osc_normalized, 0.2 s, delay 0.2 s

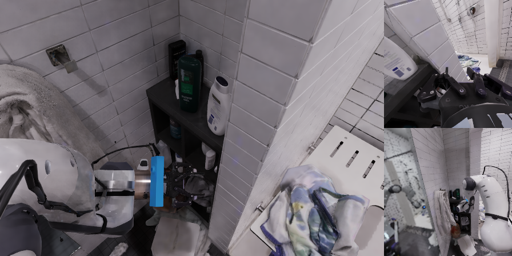R 614 -240 99, 37 -89 -26, -86 -22 -47, 61. Camera 241 -296 824, 63 15 -76, 23 -97 0

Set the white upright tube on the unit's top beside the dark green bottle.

[0.084, 0.045, -0.124, -0.068, 0.076, 0.131, -0.39]
